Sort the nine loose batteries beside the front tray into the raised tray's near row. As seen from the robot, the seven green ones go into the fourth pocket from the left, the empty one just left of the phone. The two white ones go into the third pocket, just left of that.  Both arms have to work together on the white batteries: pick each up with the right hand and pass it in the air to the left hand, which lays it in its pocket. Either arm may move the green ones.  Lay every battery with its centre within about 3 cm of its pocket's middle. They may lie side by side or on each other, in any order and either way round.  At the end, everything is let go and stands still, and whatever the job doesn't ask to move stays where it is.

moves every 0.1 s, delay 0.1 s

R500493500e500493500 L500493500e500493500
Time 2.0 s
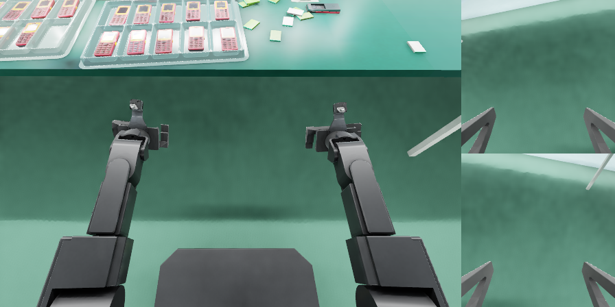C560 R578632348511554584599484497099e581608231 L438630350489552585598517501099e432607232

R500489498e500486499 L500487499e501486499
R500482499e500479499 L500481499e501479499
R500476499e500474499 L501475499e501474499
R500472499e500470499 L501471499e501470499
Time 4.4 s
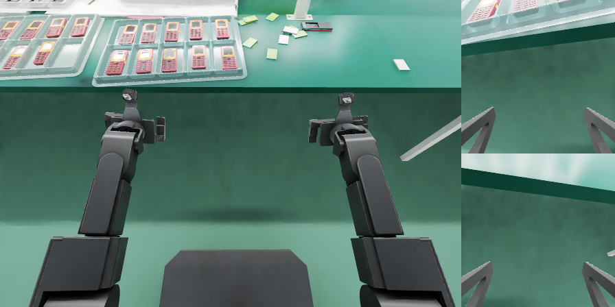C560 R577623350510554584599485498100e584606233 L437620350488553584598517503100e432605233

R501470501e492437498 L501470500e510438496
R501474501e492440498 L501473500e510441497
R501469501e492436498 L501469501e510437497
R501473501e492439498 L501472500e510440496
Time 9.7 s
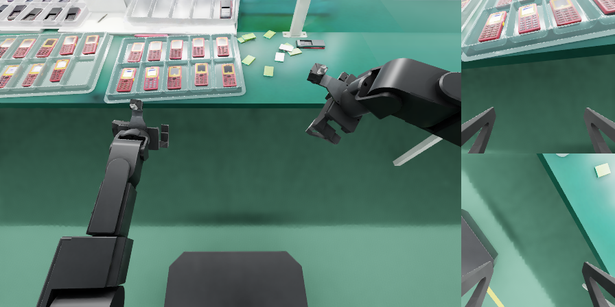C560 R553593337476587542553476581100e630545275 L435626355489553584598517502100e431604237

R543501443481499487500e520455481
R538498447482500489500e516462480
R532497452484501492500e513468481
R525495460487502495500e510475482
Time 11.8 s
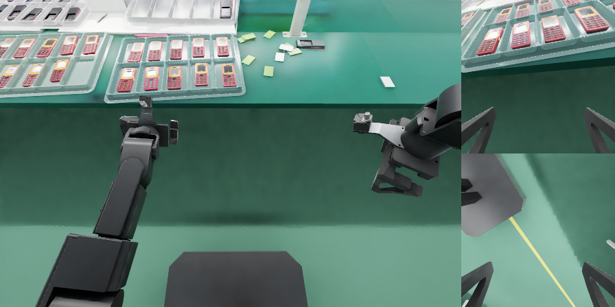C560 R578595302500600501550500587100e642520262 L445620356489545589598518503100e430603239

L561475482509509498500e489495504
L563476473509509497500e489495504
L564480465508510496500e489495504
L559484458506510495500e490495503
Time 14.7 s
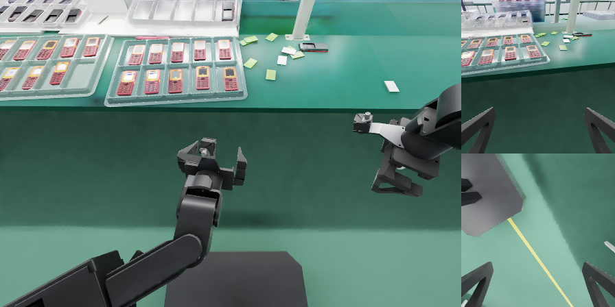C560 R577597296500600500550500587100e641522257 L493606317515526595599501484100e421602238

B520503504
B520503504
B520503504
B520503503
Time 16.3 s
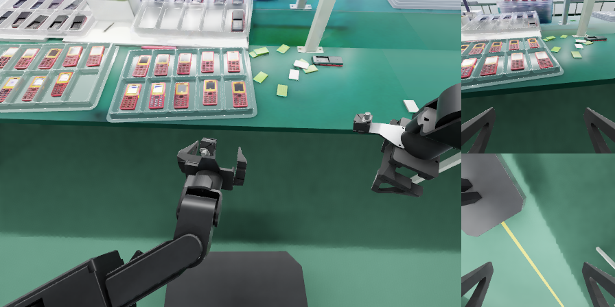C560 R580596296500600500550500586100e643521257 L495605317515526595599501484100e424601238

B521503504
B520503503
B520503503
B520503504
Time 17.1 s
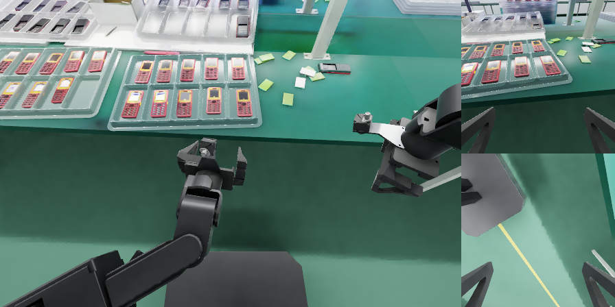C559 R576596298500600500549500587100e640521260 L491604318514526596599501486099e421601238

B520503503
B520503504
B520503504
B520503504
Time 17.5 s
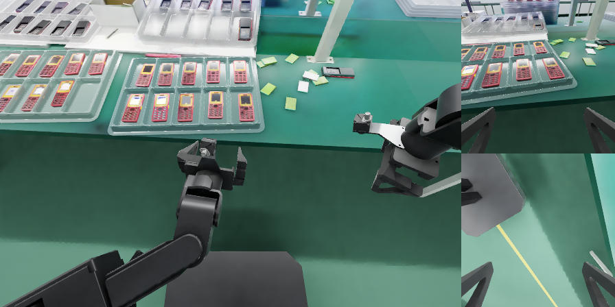C560 R579597296500600500550500587100e643522257 L494606317515526596599501485099e424602238

B520503504
B520503504
B520503504
B520503503
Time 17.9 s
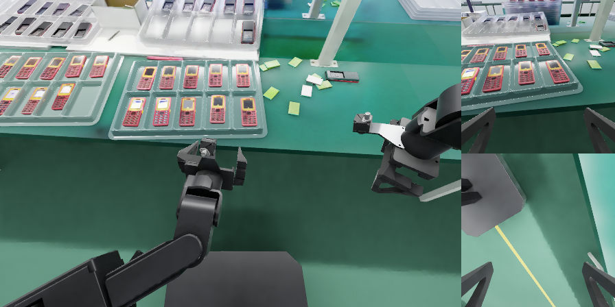C559 R579595300500600500550500586100e643521260 L494604321515526595599501484099e423600242

B520503503
B520503503
B520503504
B520503504
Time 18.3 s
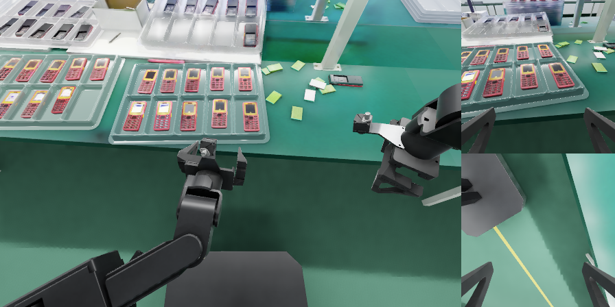C560 R572597298500600500550500587100e636522259 L487606318515526595599501484099e416602239

B520503504
B521503504
B521502504
B521502504
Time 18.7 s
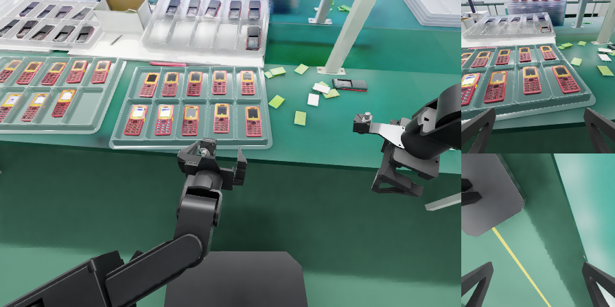C560 R577597296500600500549500587100e641523258 L492606316514526596599501485099e422602237

B520503504
B520503503
B520503503
B520503504
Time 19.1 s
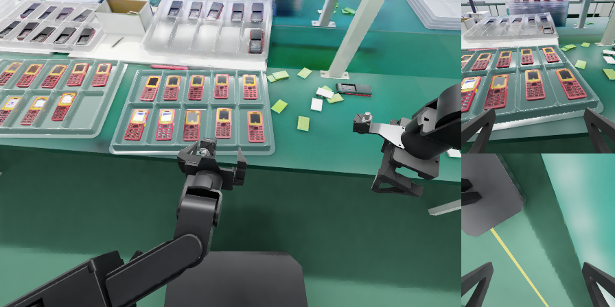C560 R577598298500600500549500587100e641524259 L492607318514526596599501485099e421603239

B520503504
B520503504
B520503504
B520503503
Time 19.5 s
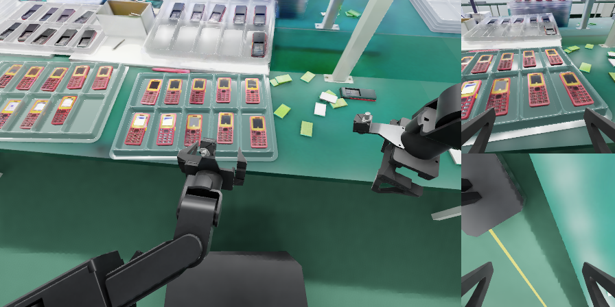C560 R576598299500600500549500587100e640523260 L491606319514526596599501485099e421603239

B520503504
B520503503
B520503504
B520503504
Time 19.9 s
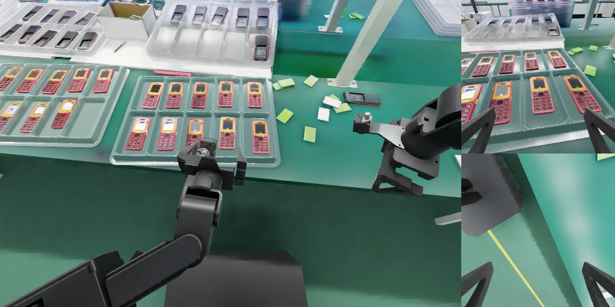C560 R578597299500600500550500587100e642523260 L493606320515526595599501484099e422602241

B520503504
B521503504
B521503504
B521503504
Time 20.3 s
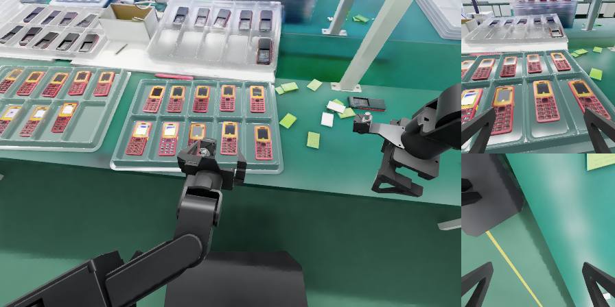C560 R580595299500600500550500586100e644520259 L495603319515526595599501484099e424600241

B520503503
B520503503
B520502503
B520502504
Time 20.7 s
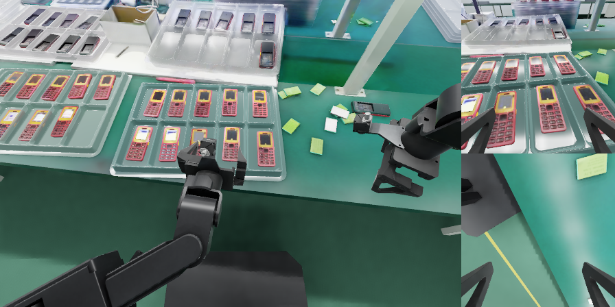C560 R581596300500600500550500587100e645522261 L496605320515526595599501484099e425601241

B520502504
B520503504
B520503504
B520503504
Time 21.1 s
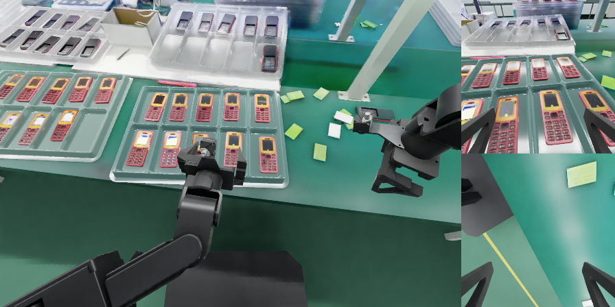C560 R579598295500600500550500587100e643524256 L494607316515526595599501484099e423603237

B520503504
B520503504
B521503503
B521503503
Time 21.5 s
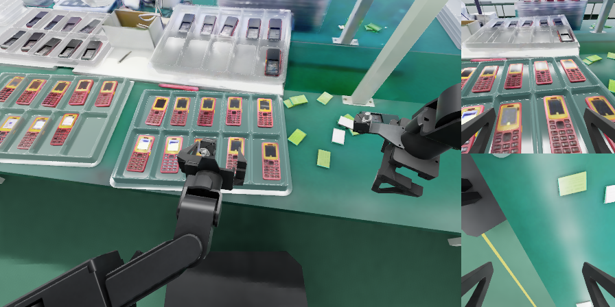C560 R578596296500600500550500587100e642522257 L493605317515526595599501484099e422601238

B521503504
B520503504
B520503504
B520503504
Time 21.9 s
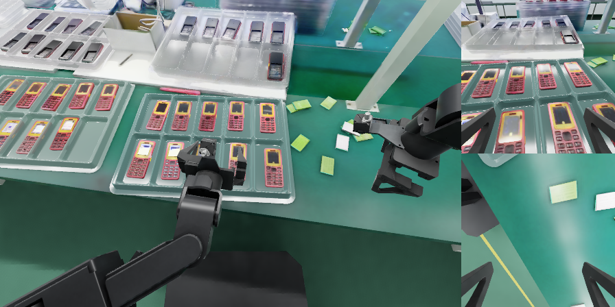C560 R579596296500600500550500587100e643522257 L494605317515526596599501485099e423601238

B520503503
B520503503
B520503504
B520503504
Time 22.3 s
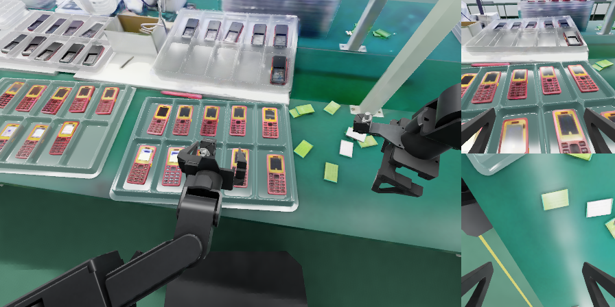C560 R580598299500600500550500587100e643523260 L495606320515526595599501484099e424603241

B520503504
B521503504
B521503504
B521503503
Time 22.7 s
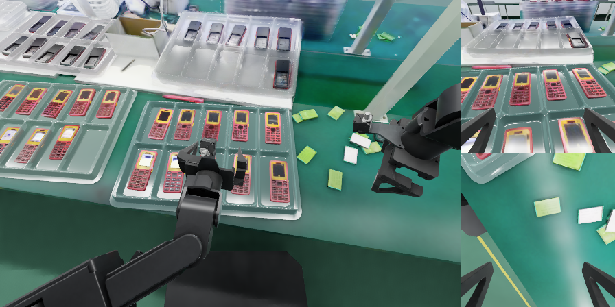C560 R577598299500600500550500586100e641523260 L492607320515526595599501484099e421603241

B520502503
B520502504
B520502504
B520503504
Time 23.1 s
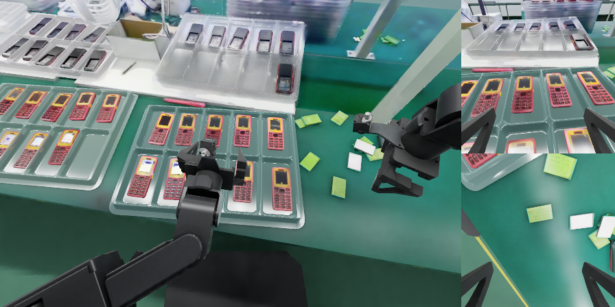C559 R578598298500600500549500587100e642524260 L493607317513526596599501486099e423603237

B520503504
B520503504
B520503504
B520503504
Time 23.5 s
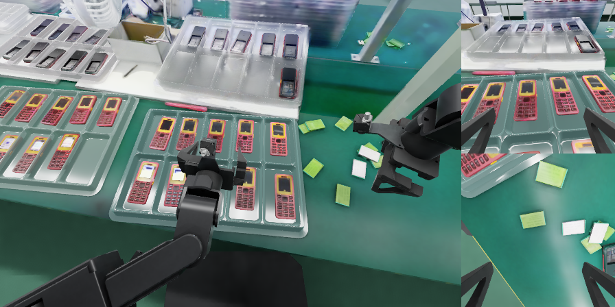C560 R578598297500600500550500586100e641523257 L493606318515526595599501484099e421603239

B521503503
B521503503
B521503503
B520503504
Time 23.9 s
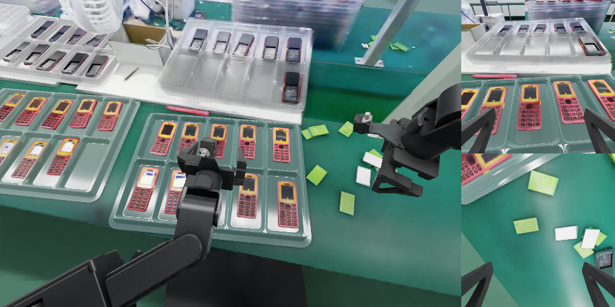C560 R579599293500600500551500586100e642524253 L494607314516526595599501484099e423604236

B520503504
B520503504
B520503504
B520503504
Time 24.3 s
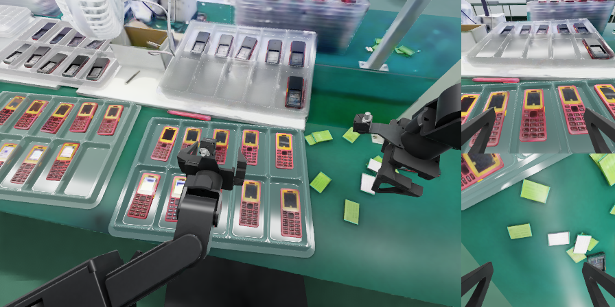C560 R576595297500600500550500587100e640521258 L491604317515526596599501485099e420600238

B520503503
B520503504
B520502504
B521502504
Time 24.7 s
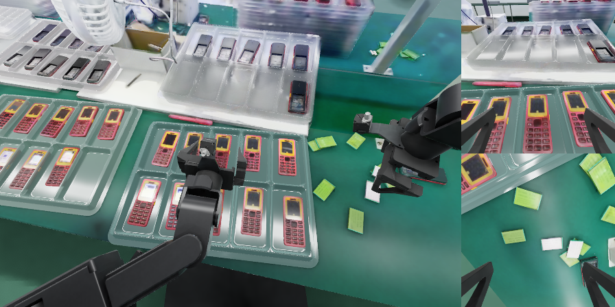C560 R578597295500600500550500586100e641522256 L493606316515526595599501484099e422602237

B521502504
B521503503
B521503503
B520503504
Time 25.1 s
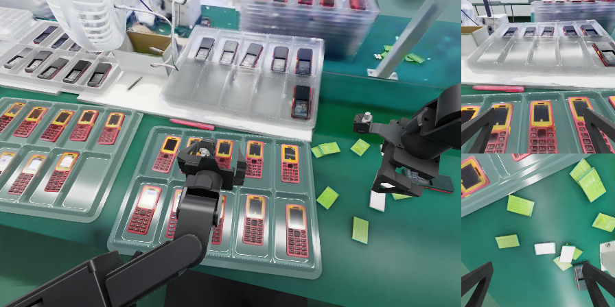C560 R580596294500600500552500586100e642522254 L495605316517526595598501482099e422601239

B515502503
B510502502
B506502501
hold
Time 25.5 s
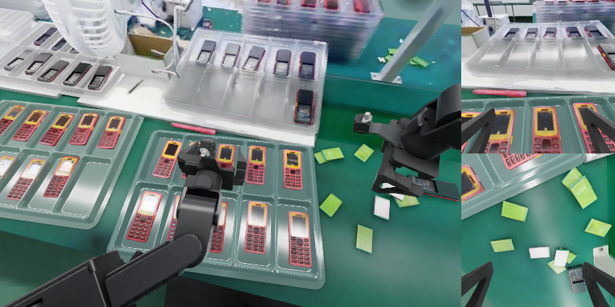C561 R574598296500600500551500586100e638523256 L489606317516526595599501484099e418603238

hold
hold
hold
R497505498500495500463
R494510496500490500463
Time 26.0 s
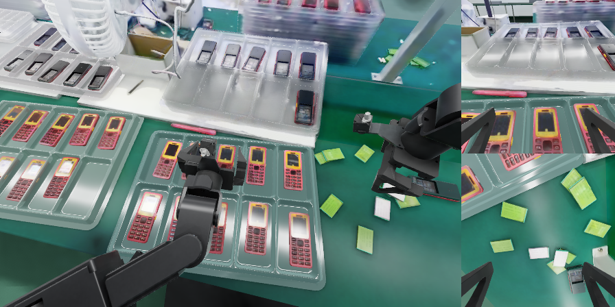C561 R574598295499600500549500587092e637523256 L489606317516526595599501484099e418603238

R490518492500480499479
R486524489499472500500
R487526488497471500500
R491524491498471499500
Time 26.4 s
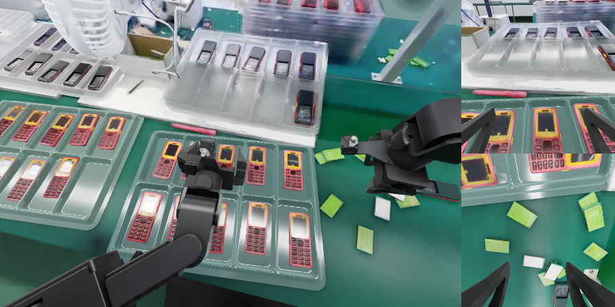C561 R569603293499600502518499598062e635526261 L489606317516526595599501484099e418603238

R491523492499471499500
R491523491499471499500
R490524490498471499500e486510523
R490524491498471499500e485510523
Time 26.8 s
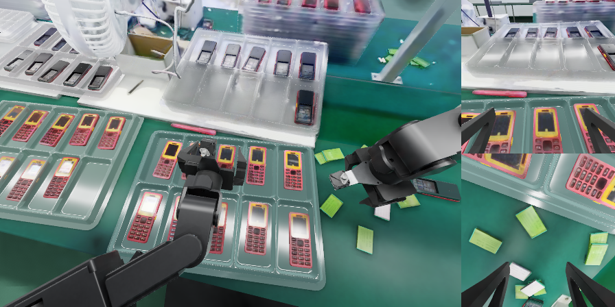C561 R565611290498600502473498596062e631530268 L489606317516526595599501484099e418603238

R491525493499470498500
R490525496500471499500
R492530494499481500500
R495533492498490500500
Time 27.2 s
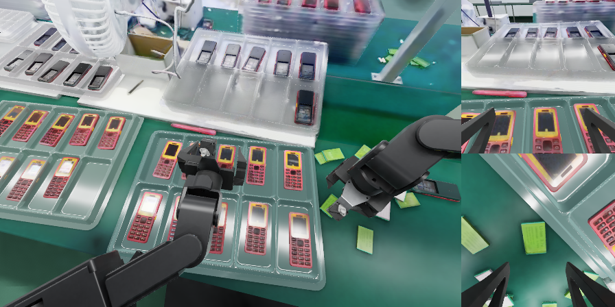C561 R561621288499600502436497576062e626534276 L489606317516526595599501484099e418603238

R500527494498496499500
R500519496
R500511498
R500506497
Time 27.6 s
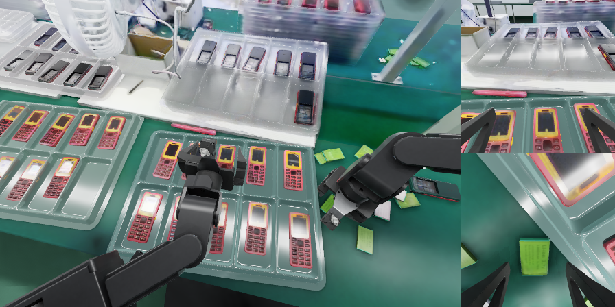C561 R561629287499600501431498572062e623540278 L489606317516526595599501484099e418603238

R500504497
R500504497
R500504497
R500504497
R500503498
R500501498
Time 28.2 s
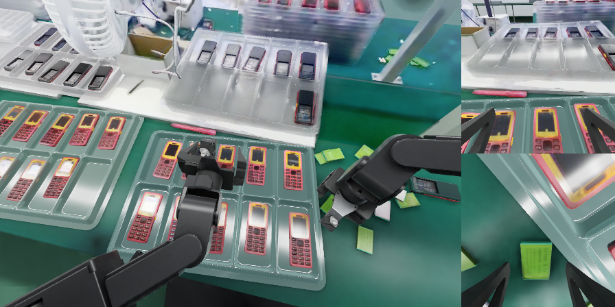C561 R561630287499600500431499572062e623540278 L489606317516526595599501484099e418603238

hold
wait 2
R501503502
R502507503500502500500
R503508502
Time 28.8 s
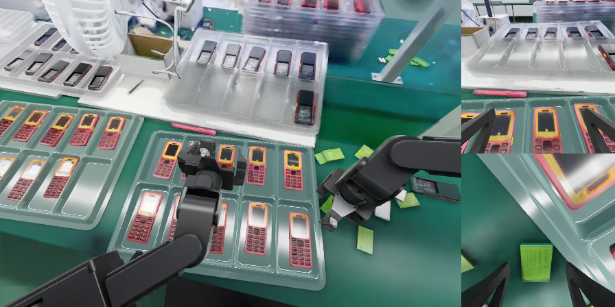C561 R561631287499600501431499572062e623541278 L489606317516526595599501484099e418603238

R504507500
R502503500
R501501500
hold
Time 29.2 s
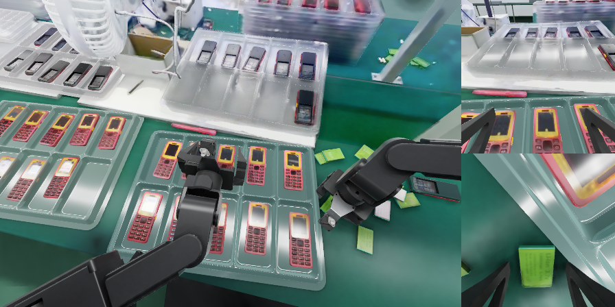C561 R561633287499600500432499573062e622542278 L489606317516526595599501484099e418603238

hold
R501500500499500499460
R501500500499500499460
R500500501500500500460
R500500500500501500468
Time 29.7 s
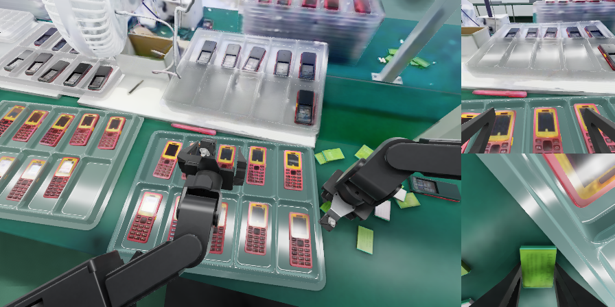C561 R562633287500600500431500573034e622542278 L489606317516526595599501484099e418603238

R501500500500501500468
R500500500500501500468
R503493500
R505486500
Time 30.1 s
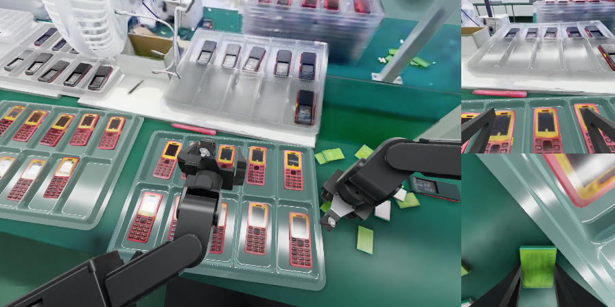C561 R562633287500600500431500573034e622541278 L489606317516526595599501484099e418603238

R501467506
R499450516501503501490
R485447539505509502490
R478453552506515501490
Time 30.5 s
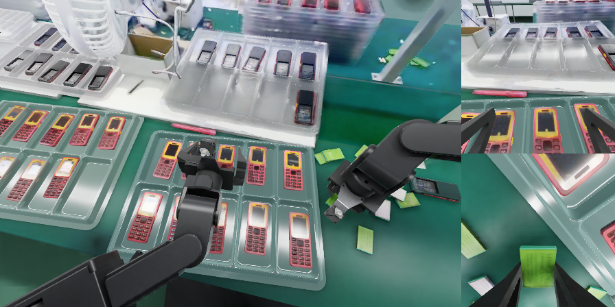C561 R562622289501600498435502576034e623536279 L489606317516526595599501484099e418603238

R473465563506518501490
R471472568506521501490
R473479569506525500490
R473482568506526501490
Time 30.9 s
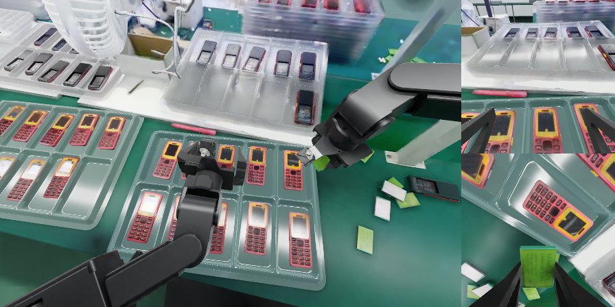C561 R551610311501600503459498591034e615530289 L489606317516526595599501484099e418603238

R472485568505526501490
R472486569505526501490
R471488570505525501490
R471490569505525501490
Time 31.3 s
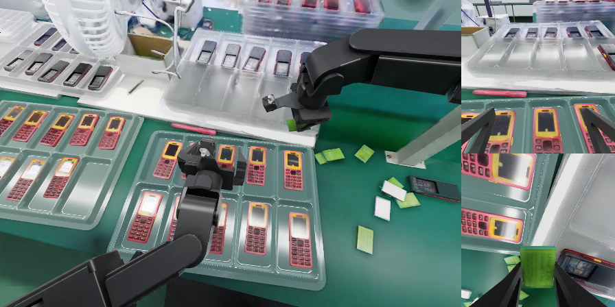C561 R539607336503600508495492600034e601530300 L489606317516526595599501484099e418603238

R473495567504522501490
R474499565503519501490e444495524
R485507550503514501490e455496517
R498511535503507499490
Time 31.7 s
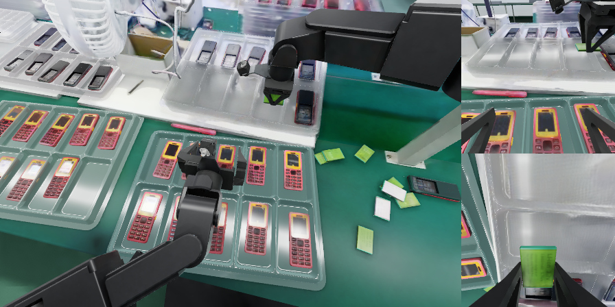C561 R526609359503599511522488597034e583532309 L489606317515526595599501484099e418603238

R511513516501504499490
R515512509500503498490
R508508501
R504502501
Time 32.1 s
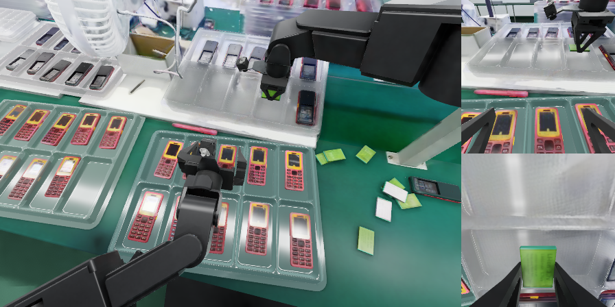C561 R528614366505599512526487596034e576532311 L489606317516526595599501484099e418603238

R499497501
R498497501
R498497501
R499497501
R500497501
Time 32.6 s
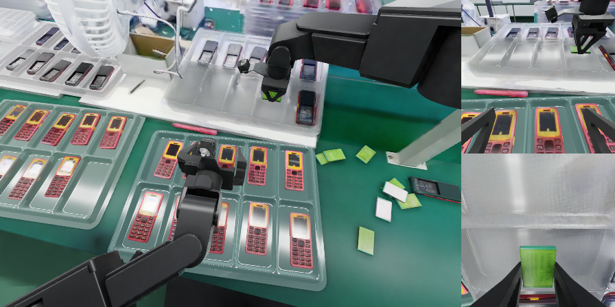C561 R529614366505599512527487596034e575533311 L489606317516526595599501484099e418603238

R500498501
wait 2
R501503501
R501507502
R502510502
R501513500
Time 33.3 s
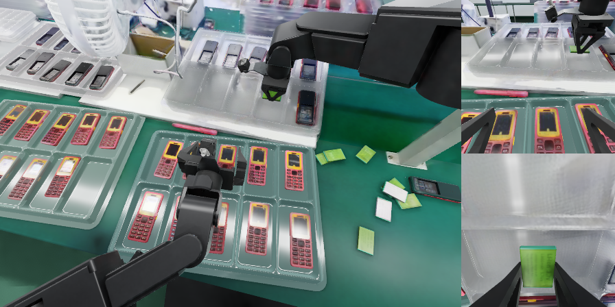C561 R528615367505599513526486595034e575533311 L489606317516526595599501484099e418603238

R501512497
R501507497
R501503499500501500516
R501503499500501500516
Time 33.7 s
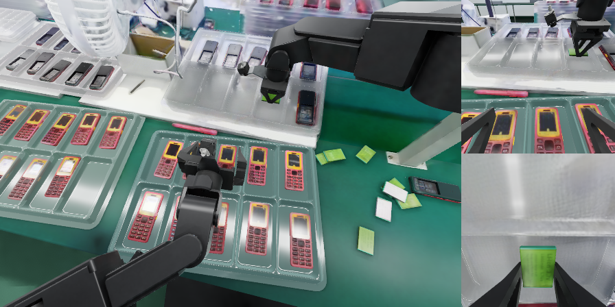C561 R528617367505599513526486596034e574534311 L489606317516526595599501484099e418603238

R501503498499500500514
R501503498
R501502499
R501502499
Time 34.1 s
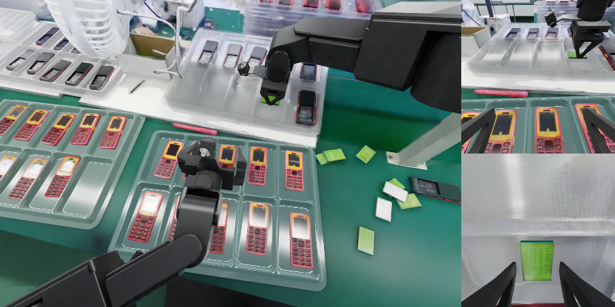C561 R529617367505599513527486595048e574534311 L489606317516526595599501484099e418603238

hold
R500493498
R499486497
R507472489500500501515
